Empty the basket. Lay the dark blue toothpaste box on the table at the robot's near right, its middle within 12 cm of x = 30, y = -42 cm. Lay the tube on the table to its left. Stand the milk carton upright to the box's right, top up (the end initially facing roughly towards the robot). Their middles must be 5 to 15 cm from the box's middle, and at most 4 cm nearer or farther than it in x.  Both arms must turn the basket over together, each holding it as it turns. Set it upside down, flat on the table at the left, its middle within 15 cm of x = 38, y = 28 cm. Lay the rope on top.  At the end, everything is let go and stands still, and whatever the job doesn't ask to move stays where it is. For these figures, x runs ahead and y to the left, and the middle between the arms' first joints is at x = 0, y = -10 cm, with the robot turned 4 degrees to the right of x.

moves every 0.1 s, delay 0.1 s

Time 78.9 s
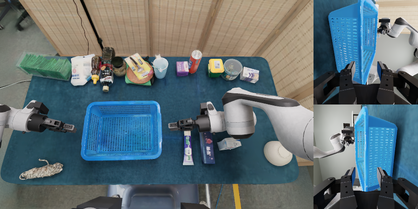C568 R517685296402520493520598501042e592572236 L411682293596523486523403501042e391573244

L501512504503501496500
L500510505503501497500
L499508506504501497500
L498507507504501498500
L498506507504501498500
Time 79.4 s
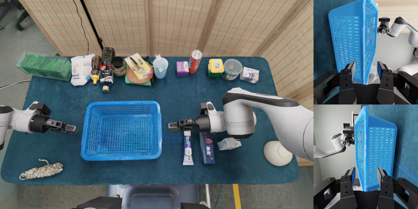C568 R517685296402520493520598501042e592572236 L412684293597521486522402501042e390574245

L498506507504501498500
L498506506503501498500
L499505504
L500502502
hold
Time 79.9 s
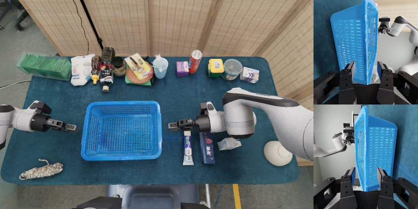C568 R517685296402520493520598501042e592572236 L411686294597521486521402497042e390576246

L500497500
L500496500
L500496500
L500497500
L500498499
